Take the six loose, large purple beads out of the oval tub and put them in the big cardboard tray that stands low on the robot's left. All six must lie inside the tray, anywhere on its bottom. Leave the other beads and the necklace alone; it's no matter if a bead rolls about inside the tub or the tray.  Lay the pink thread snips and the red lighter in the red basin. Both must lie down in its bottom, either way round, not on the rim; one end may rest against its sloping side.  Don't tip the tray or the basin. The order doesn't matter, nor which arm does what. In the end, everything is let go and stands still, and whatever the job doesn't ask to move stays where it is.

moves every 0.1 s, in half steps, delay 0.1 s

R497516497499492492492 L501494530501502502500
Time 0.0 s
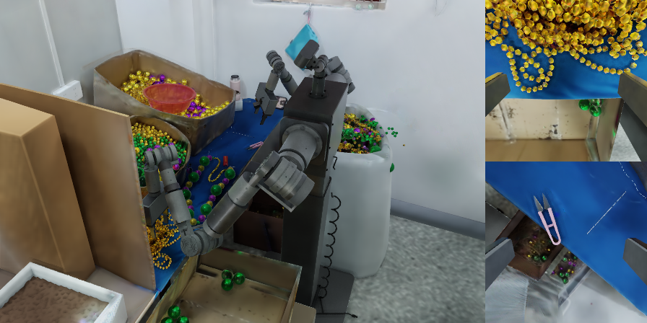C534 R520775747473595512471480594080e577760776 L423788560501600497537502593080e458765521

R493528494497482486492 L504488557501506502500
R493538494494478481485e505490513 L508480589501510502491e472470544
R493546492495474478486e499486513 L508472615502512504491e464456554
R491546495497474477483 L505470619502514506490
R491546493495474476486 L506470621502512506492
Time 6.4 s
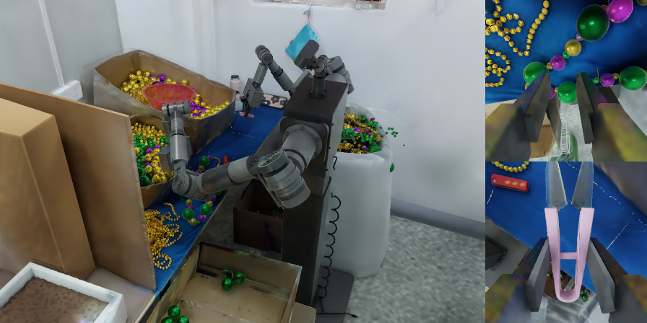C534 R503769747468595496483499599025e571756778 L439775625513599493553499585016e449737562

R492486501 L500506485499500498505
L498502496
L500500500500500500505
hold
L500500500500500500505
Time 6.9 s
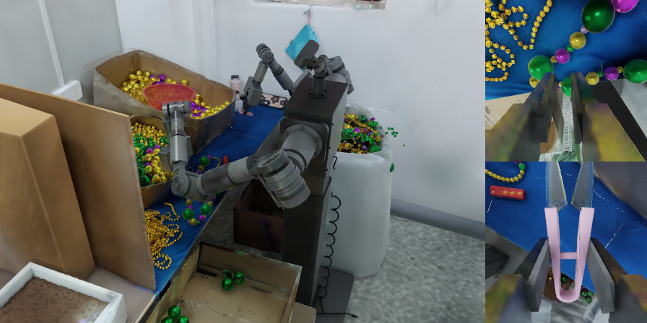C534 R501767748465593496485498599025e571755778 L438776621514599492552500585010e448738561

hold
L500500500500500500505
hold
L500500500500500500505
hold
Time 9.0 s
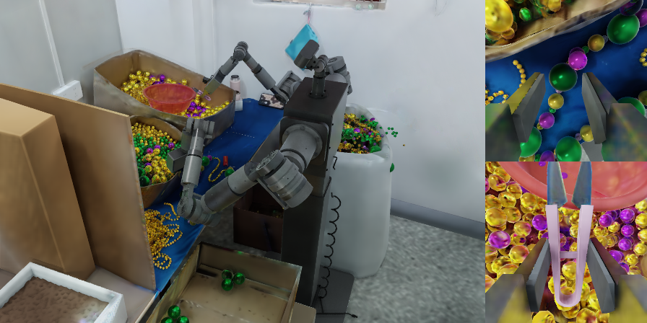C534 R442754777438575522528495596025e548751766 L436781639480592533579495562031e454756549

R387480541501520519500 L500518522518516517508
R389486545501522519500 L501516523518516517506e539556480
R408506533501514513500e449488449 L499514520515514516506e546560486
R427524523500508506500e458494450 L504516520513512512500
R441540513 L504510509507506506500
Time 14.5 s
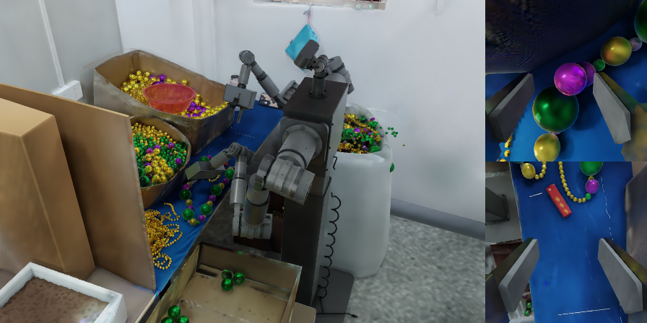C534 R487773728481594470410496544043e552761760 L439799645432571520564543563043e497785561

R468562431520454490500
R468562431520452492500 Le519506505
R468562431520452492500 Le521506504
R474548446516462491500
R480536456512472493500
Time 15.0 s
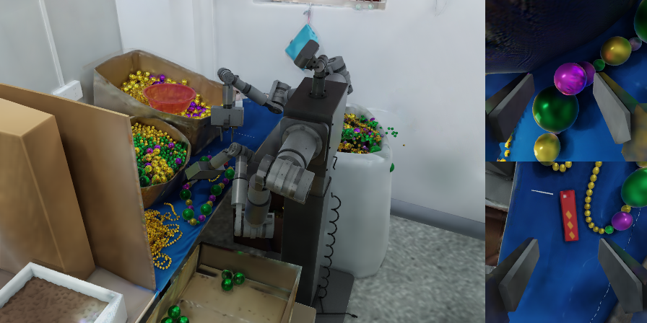C534 R480788713498598482400499506043e541759752 L439799645432571520565543563043e499786562

R490518476507486497500
R497504493e497506486
Re501506491
hold
hold
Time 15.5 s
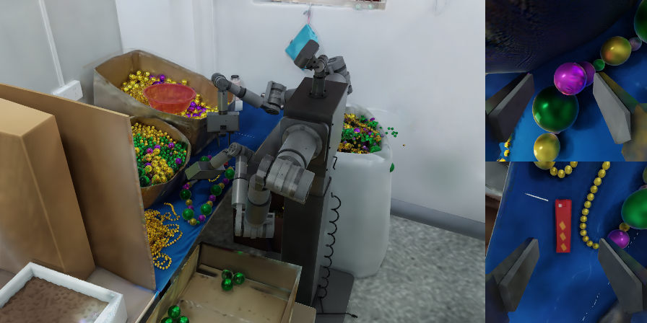C534 R477791710500599487400500497043e538758747 L439799645432571520564543563043e499786562

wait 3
R505520507 L496504502
R510540513 L495508504
R514554518 L495508504
R513560523 L493508503
R511556517498500501500e535536496 L493508503
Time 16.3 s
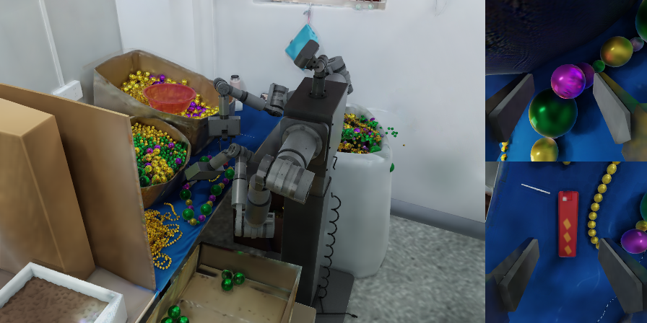C534 R479800712501599486400500497043e542762748 L438801646433571520565543563043e499786562

R511550511e530534490 L494510502
R508542503 L496508502
R504536500 L496508502
R504528498 L496508502
R503522497 L496506500e510504498
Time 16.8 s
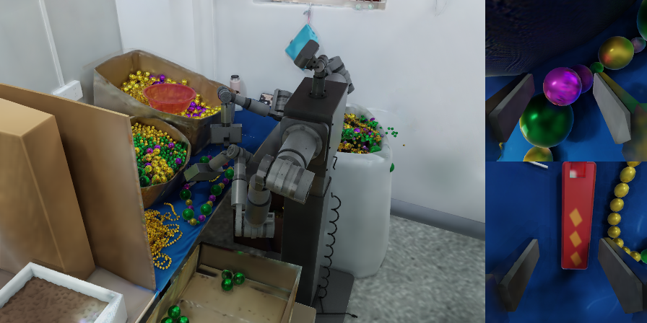C534 R480811714500599485400499496043e548768747 L437803647433571521565543563043e499786562

R504514488 L496506500e510504498
R505508481e500512478 L497510499
R505504481e500512478 L500504500
R504502477
R504502488500500500495 L500500500500502500495
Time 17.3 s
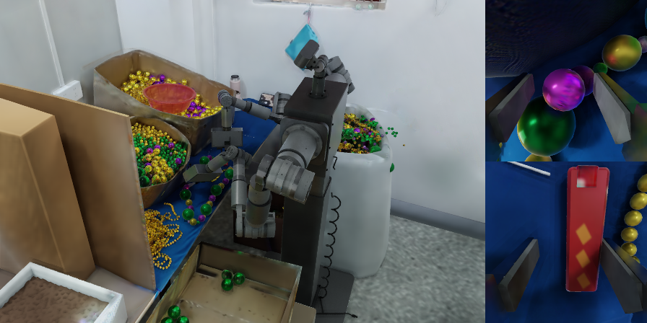C534 R481814711500599486400500497043e549771745 L436804647433571520565543563043e500786562

R500502496500500500495 L500500500500502500495
R499500498500500500489 L500500500500500500489
R500500500500500500489 L500500500500500500489
R500500500500500500489 L500500500500500500489
R500500500500500500489 L500500500500500500489
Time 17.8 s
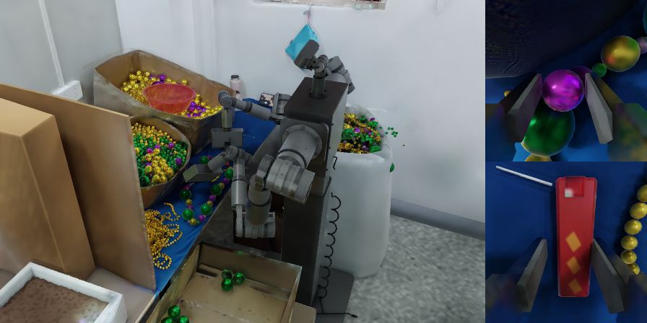C534 R481814710500599486400500497026e549771744 L436804647433571521565543563028e500786562

R500500500500500500489 L500500500500500500489
R500500500500500500489 L500500500500500500495
R500500500500500500489 L500500500500500500495
R500500500500500500495 L500500500500500500495
R500500500500500500495 L500500500500500500505
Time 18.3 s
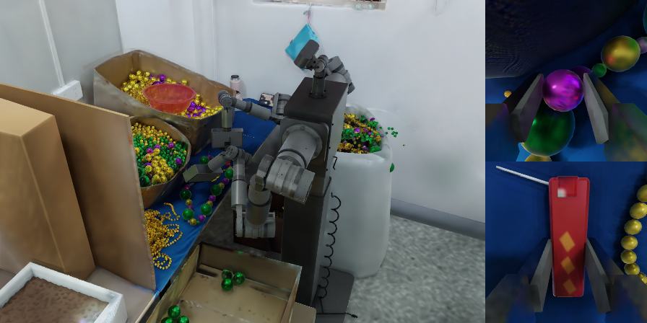C534 R481814710500599486400500497022e549771744 L436804647433571521565543563028e500786562

R500500500500500500495
R500500500500500500505
hold
hold
R500474500 L512476497
R500446500 L526450494
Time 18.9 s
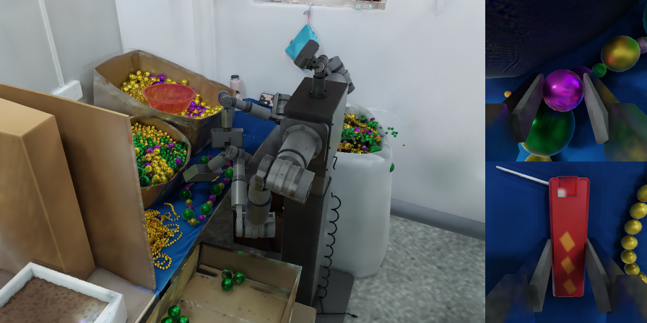C534 R482814710501599486400501497022e549771744 L436803646433571520565543563028e500786562

R499428507498508501500 L531438485
R499420513499516503500 L530434477
R504418526493532505500 L521450468502502478500
R508418536488546507500 L517468461503502455500
R510420541487548510500 L506474457508500449500
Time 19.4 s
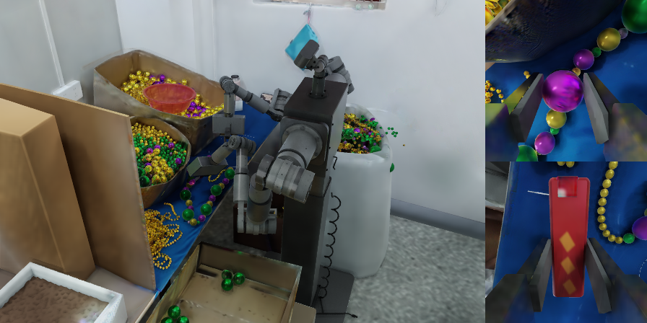C534 R483792714495598481402499521022e545766746 L444791638446582521572532561028e499783567

R510422541487548510500 L499476455507500448500e440464516
R512422540488550507500 L500482452505500448500e424462503
R512420540488548507500 L490480448504500451500
R508420542487548510500e502478532 L496486448503498454500
R505422545487550510500e502474538 L500488446500496457500e449474491
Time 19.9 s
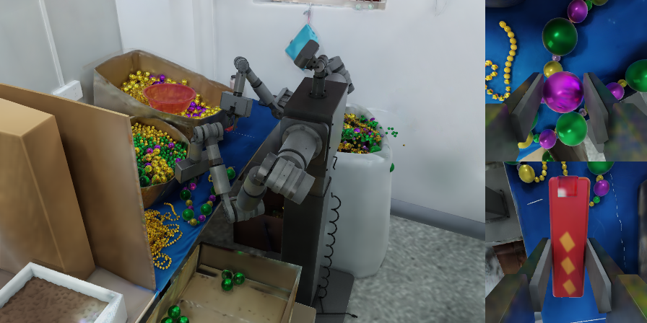C534 R486771724478594475423499564022e546763751 L446788624492597524579491561028e487776569

R497428557490550508500 L507494422486492467500e445482471
R487430557489548509500 L505498390472486479500
R467436567492544512500 L513502384469486478500
R452444578497540514500e505464543 L519506382469486476500e382480347
R434464583499540518500e512474540 L507512359461486479500e392470341
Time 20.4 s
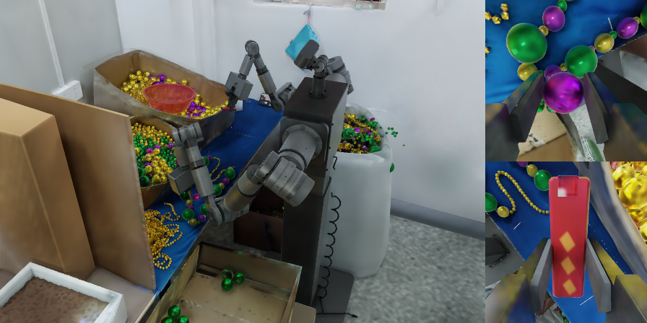C534 R482755739461590481454499589022e546757757 L453787603518598508569482570028e475771560

R422480590500542517500 L507512359461484479500
R418492585500542517500 L512516365463484478500
R416498581500540517500 L520522373464486476500e467478386
R416498581500540515500 L522532372468486479500e483486388
R416496580500540517500 L520538373469486482500
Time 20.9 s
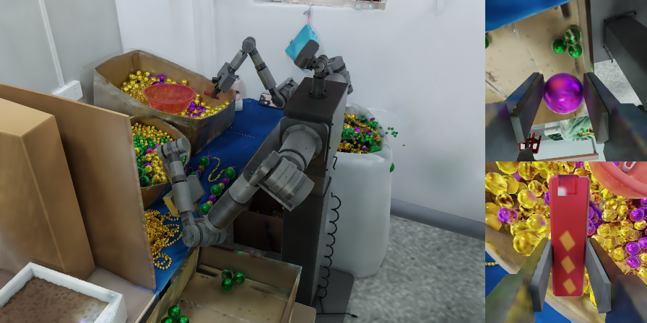C534 R459750763442581501494494600022e547754762 L458791569539590480556494582028e459766526

R415496578500538517500 L525548380481492490500
R415498578500538515500 L528556389492500501500e525498369
R412496577500540517500e464492465 L530564388494500502500e526482358
R413498574499540518500e460490460 L527566381493500503500
R417512562498536516500 L530572388493500503500
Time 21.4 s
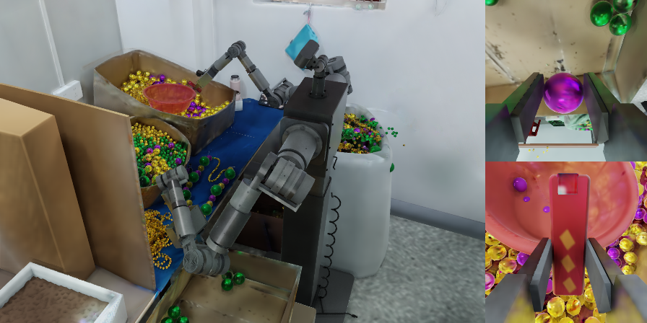C534 R434749788434569530538497592022e540752756 L464807537543585471553502585028e466765494

R422522558500534515500 L533578396494502500500e544472389
R437534541499518507500 L532586403494502500500e542468401
R451542524 L527590403491500504500
R461546520e485496480 L528602426499500507500
R466552516e487500477 L526612442506500509500
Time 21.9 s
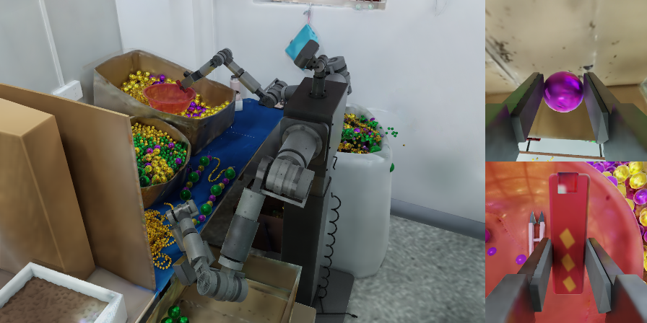C534 R418758801435564540552499585022e534749751 L470831516538587470554506584028e479762471

R465560505 L521614457506500509500
R468560506 L518616471506500510500
R474552506 L517590482506500509500
R479544506 L514562488503500503500
R489526505500500500522 L507532495503498501514
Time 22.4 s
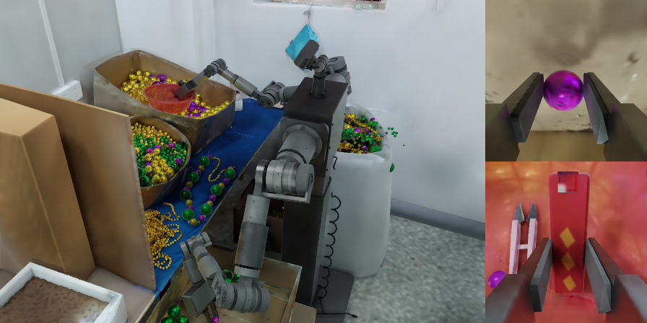C534 R411771803435565539552500585022e532748748 L473855509530592474553506584028e490764464

R498508501500500500522 L506508498500498500513
R499502498500500500507
hold
hold
hold
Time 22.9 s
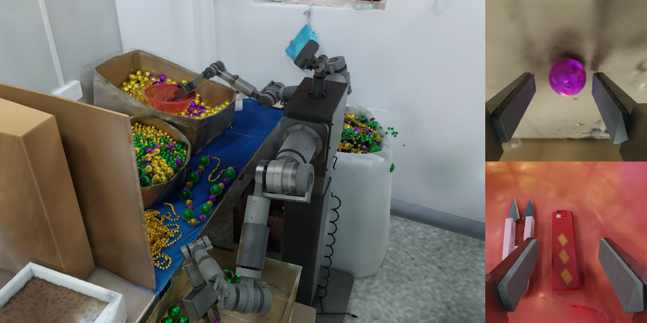C534 R410773803435565539552500586044e531748747 L473858508530592475553506585041e491764464

hold
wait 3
R506488498 L499472503497500497500
R509476494 L498442505495500493500
R512464493 L490408513494500490500
R516458491 L485384517491500489500
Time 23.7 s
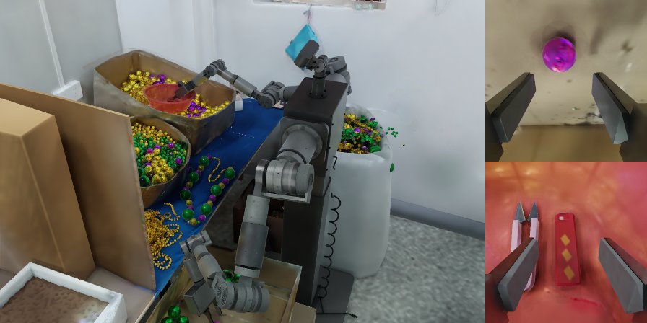C534 R411769801435565539551500586044e531748747 L476847510537589472553505585041e487763466

R516452491 L478382535492502490500
R518452491e494500490 L474388552494502491500
R518450491e492498486 L469398573500500496500
R516450487 L466406585506498498500
R516456487 L466414596506500500500
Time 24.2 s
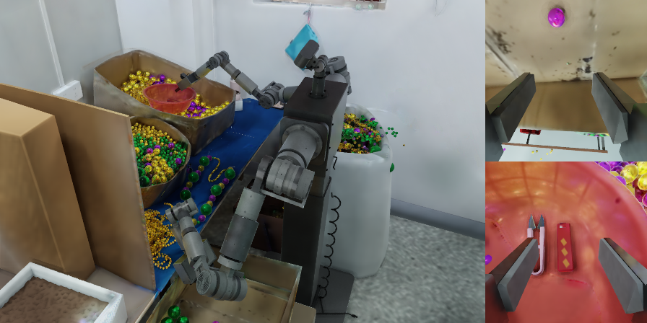C534 R416758799435565539552500586044e531748746 L471820520544584467553506585041e473761476

R515456490 L463420599506500500500
R510466494 L466426607506500498500e418460581
R507474497 L466428609506500498500e416444580
R504488498 L460430603
R500496500e491500484 L463436610504500500500
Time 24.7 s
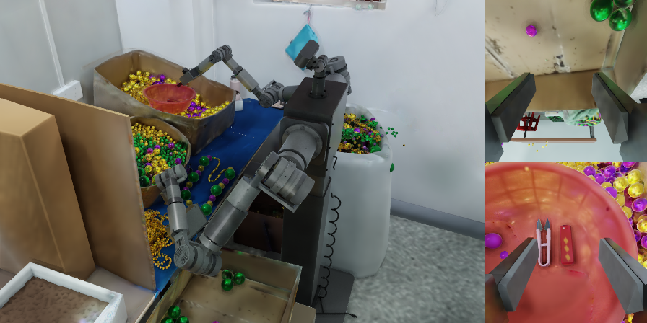C534 R419749797435565539552500586044e530747746 L462799549546583470552502586041e454754500

Re492502481 L466442619512504508500e445446587
R498500494 L466448619517508515500e451438576
L462452615516510519500
L466458618517510521500
L470466622519510520500
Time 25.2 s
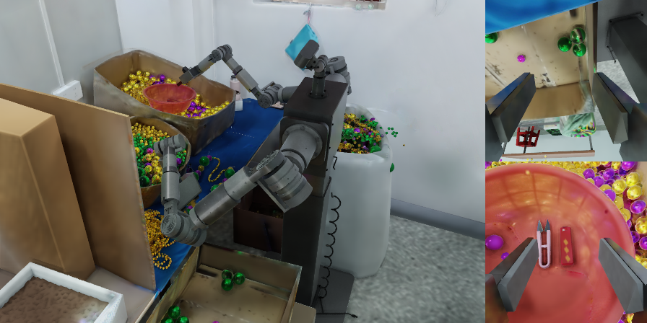C534 R419749797435565539552500586044e529746744 L454787576536591478556498583041e444745521

L470470622519510520500
Re494500485 L472470622516510519500
Re493500483 L472470623516510519500
R498500496 L473472625519510520500
L474472623518512518500e520492591
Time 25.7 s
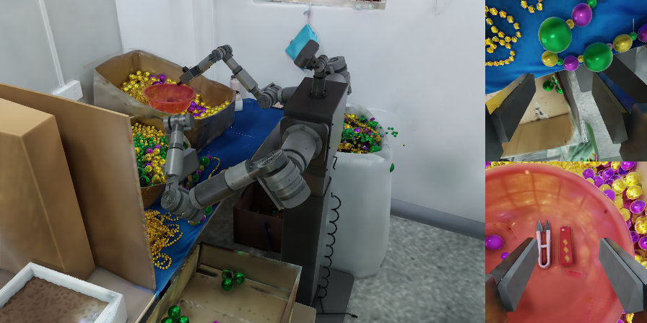C534 R419749797435565539552500586044e528746743 L445780608517598492563496577041e443738543

L474472621516510519500e528496595
L479474625518510518500
L476472622516510519500
L474470621516510519500
Re494500485 L474474621516510519500e532480573
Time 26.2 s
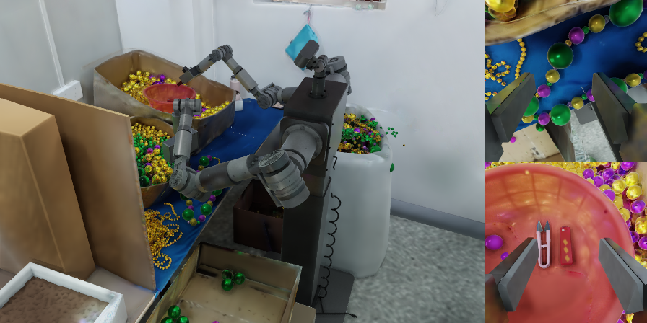C534 R419749797435565539552500586044e528746742 L436773644496599509572496570041e448732566

Re493500483 L472478622516510519500e536486574
R498502494 L475500620518510517500
L468516612516508519500
L474524580512506514500
L482526551506506509500
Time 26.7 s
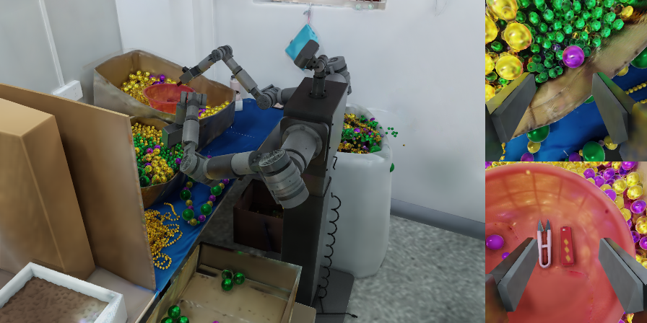C534 R419749797435565539552500586044e527746741 L427773671482595524577498564041e455728579

L490518523e515512516
L498506501e509512505
L505500502
hold
hold
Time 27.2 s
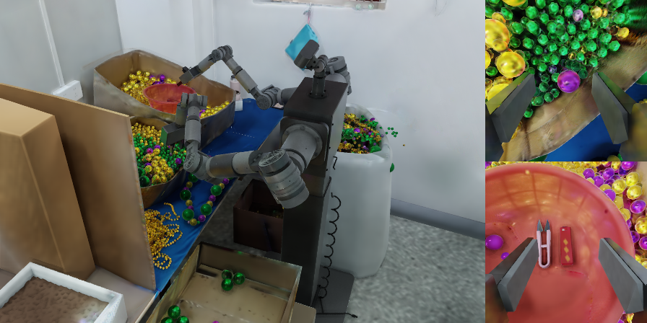C534 R419749797435565539552500586044e527746741 L425775676478594527578500563041e457730582

L503522501506484504500
L508544503510468509500
L511556500507478506500
L511552500503488503500
L505544496501494502500
L504536498e517532500
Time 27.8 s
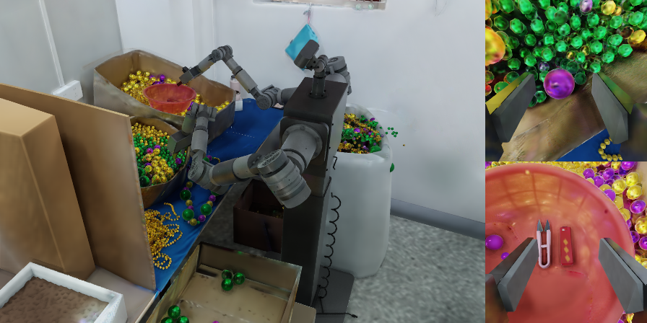C534 R419749797435565539552500586044e527746740 L427786677469591528565499576041e461739581

L499528498e518526501
L505524502
L503512501
hold
hold
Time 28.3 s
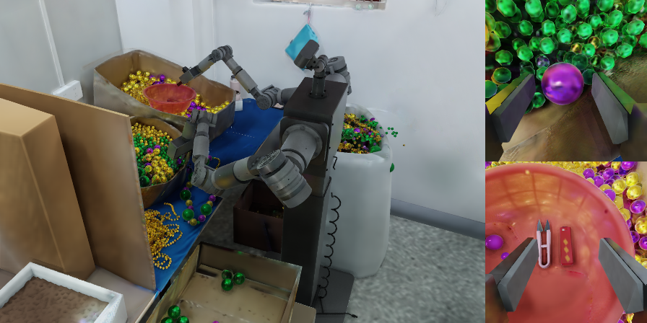C534 R419749797435565539552500586044e527746740 L426791676469591527565500576041e463743580

hold
L500500500500500500495
L499500498500500500495
L500500500500500500489
L500500500500500500489
L502500499500500500489
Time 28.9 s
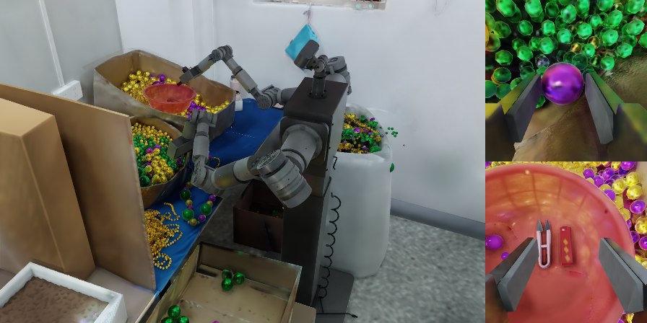C534 R419749797435565539552500586044e527746740 L426791676469591527565500576030e463743580

L500500500500500500489
L500500500500500500489
L500500500500500500495
L500500500500500500495
L500500500500500500495
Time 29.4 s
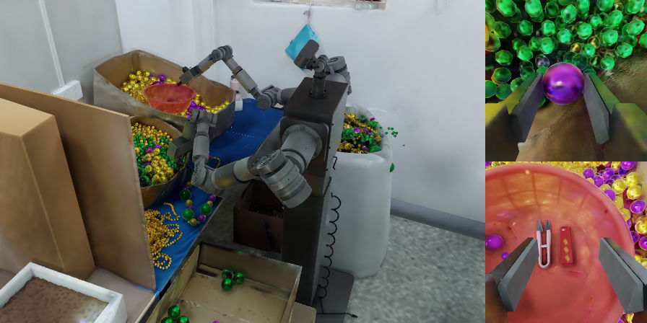C534 R419749797435565539552500586044e527746740 L426791676469591527565500576028e463743580

L500500500500500500505
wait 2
L496480502
L492460501
L501442491497500493500
L510426483494498490500
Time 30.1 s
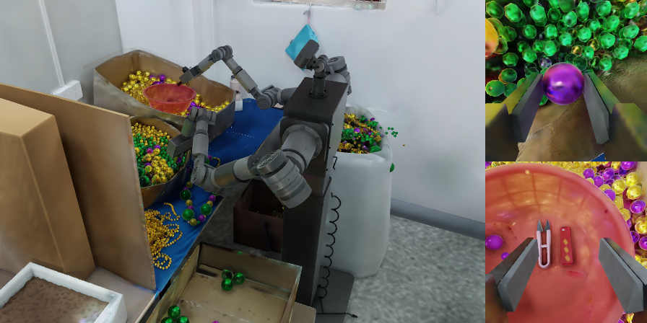C534 R419749797435565539552500586044e527746740 L426785675472593525565499576028e461741581

L519428451490496487500
L529438421488496481500
L529472402485496480500
L526506388485496480500
L527520381485496478500e468528433
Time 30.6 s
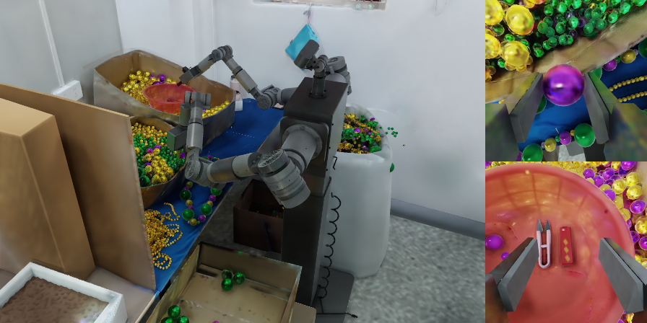C534 R419749797435565539552500586044e527746740 L434773654487598513563498578028e457737576

L526522379485494478500e469526428
L521522375485494480500
L526524377485496478500
L528524378485496478500
L528522378485494478500e484528422
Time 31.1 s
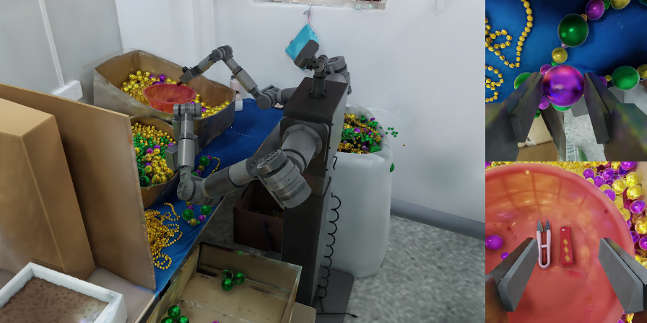C534 R419749797435565539552500586044e527746740 L442778625506600499560497580028e452745561

L528522378485494478500e480520413
L522522374483494479500
L527524375483496479500
L528524378485496478500e491512402
L530526378485494478500e487502389
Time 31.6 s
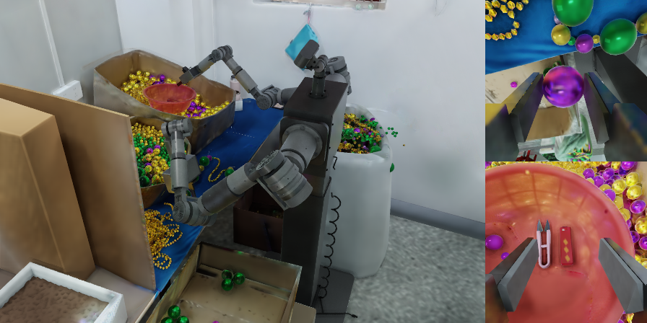C534 R419749797435565539552500586044e527746740 L452784590530594484556496583028e450753538

L526528373481494480500
L531538380481494480500
L535546384483494479500e508502393
L538554387488496487500e510492377
L536558386490498497500
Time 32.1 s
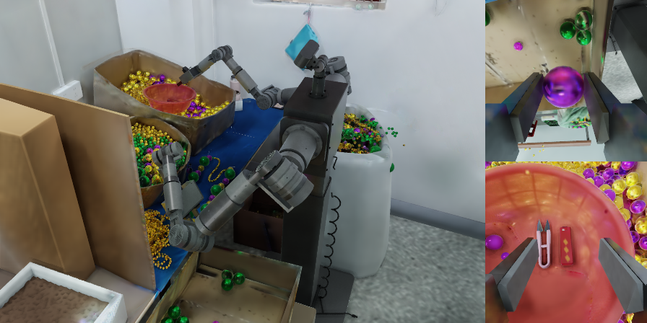C534 R419749797435565539552500586044e527746740 L460794559546585474552499586028e452755511

L542566390492500501500
L545574398494502502500e542498390
L547580403494502502500e544494396
L545582404493500503500
L548592416494500500500
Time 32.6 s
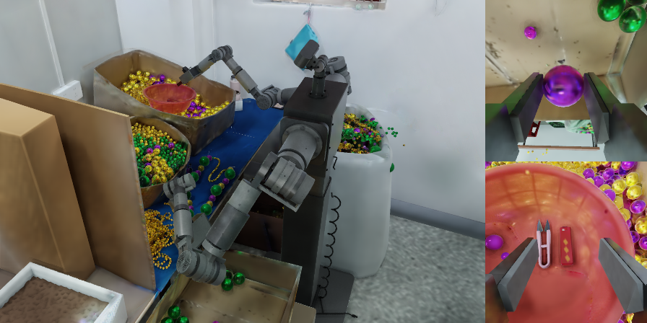C534 R419749797435565539552500586044e527746740 L469812537543585470552503585028e461756486

L546598421494502500500
L537606437500502504500
L532614450504500509500
L525618462506498510500
L521618472508500510500
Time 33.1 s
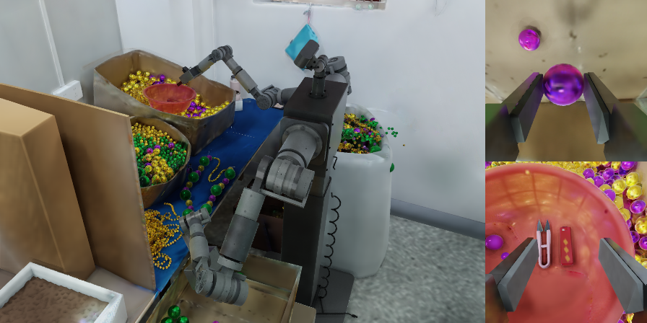C534 R419749797435565539552500586044e527746740 L477840523536589472553505585028e475759471

L516590481506500509500
L514562486502500506500e536522494
L509532494501500502514e523516497
L508510499500498500513
L502500499
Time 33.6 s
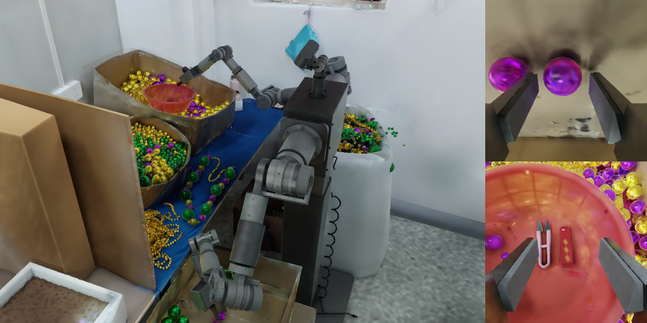C534 R419749797435565539552500586044e527746740 L479858518530592475552506585039e484763467

hold
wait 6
L499472503498502496500
L498444505495502493500
L489412511492500490500
L487388516491500489500
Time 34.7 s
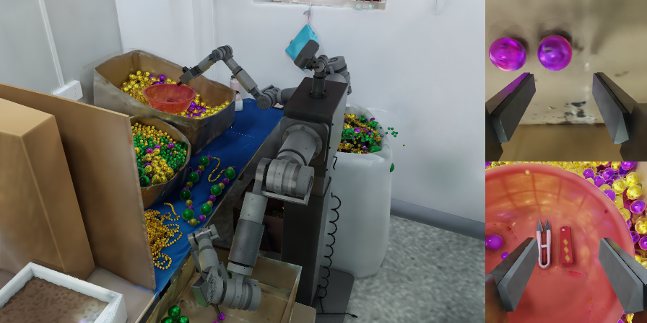C534 R419749797435565539552500586044e527746740 L481847519537588471553506585042e480762470

L474384532494500490500
L468388543494502491500
L459394560500500496500
L458402571506500498500
L453410580506500500500
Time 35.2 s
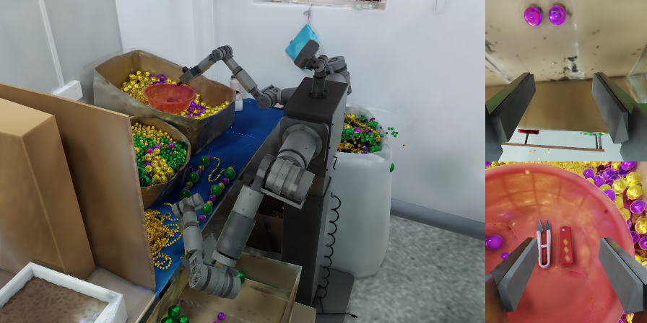C534 R419749797435565539552500586044e527746740 L476821528544584467553506585042e468758479

L449418588506498500500
L451422593506498498500
L452426595
L453432601506500500500e437450588
L455436607509502501500e440442587
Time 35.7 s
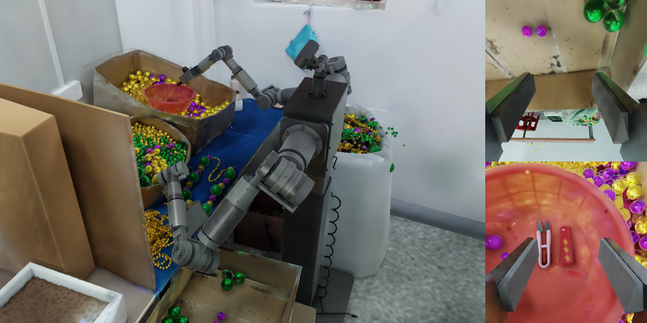C534 R419749797435565539552500586044e527746740 L464800550547583471552501585042e454754500

L452442606515510511500
L457448612522516517500
L462456615523518519500
L466462618524520521500
L468470619525520518500
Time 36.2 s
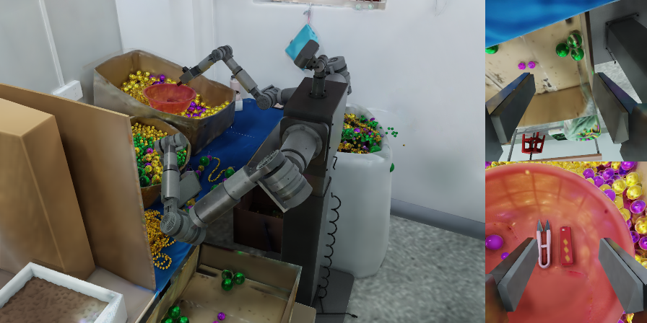C534 R419749797435565539552500586044e527746740 L453787578534592480561494579042e444744522

L469474620525518518500
L471474620523518519500
L471474620523518519500
L471476620523518519500e513498579
L473476619523518519500e519502579
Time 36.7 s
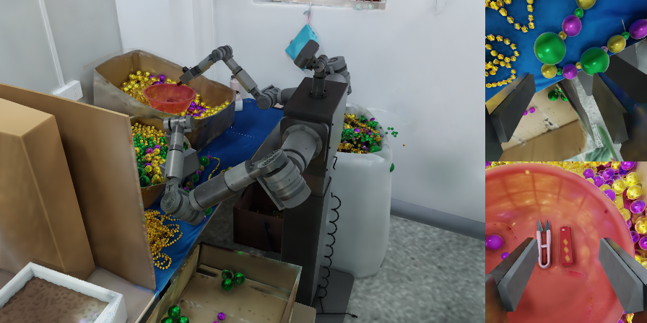C534 R419749797435565539552500586044e527746740 L443781610514599498575491565042e443739541

L479476623525518518500
L475476618523518519500
L472476617523518519500
L472476617523518519500e524496564
L471476615521518520500e528500564
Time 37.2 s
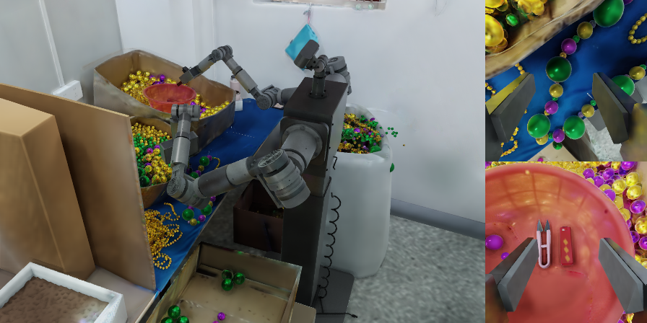C534 R419749797435565539552500586044e527746740 L433774645495598521588494548042e446736559

L477478619522518517500
L475476618522518517500
L474476616522518517500
L471480615523518519500
L471482615523516519500
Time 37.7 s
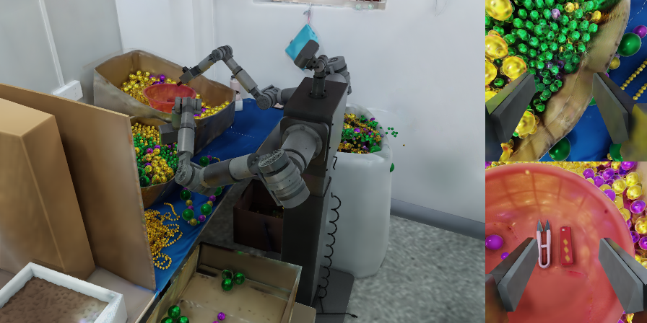C534 R419749797435565539552500586044e527746740 L425769677485589544595501531042e452733572

L467500610520516518500e528494549
L466514607520516518500
L475522577515512511500
L484524550509508507500
L491512525504504505500
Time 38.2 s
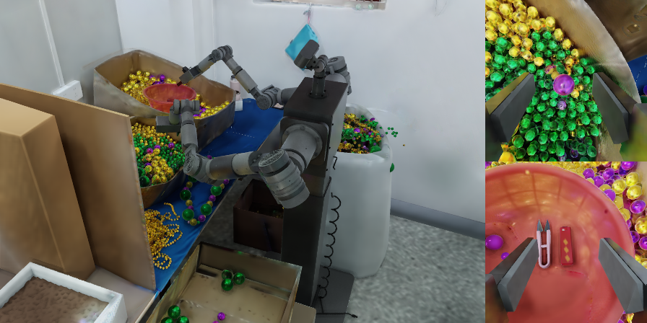C534 R419749797435565539552500586044e527746740 L417770700480577560597510520042e457731581

L500504504
hold
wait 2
L498522501
L496544502
L498550501
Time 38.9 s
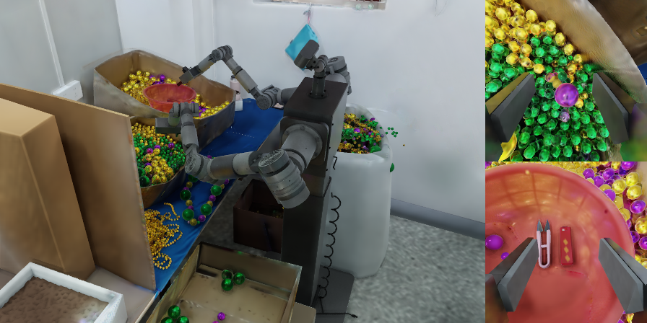C534 R419749797435565539552500586044e527746740 L416773702479576561597511519042e458732582

L499548498
L499540498
L497534499
L497526499
L500520500
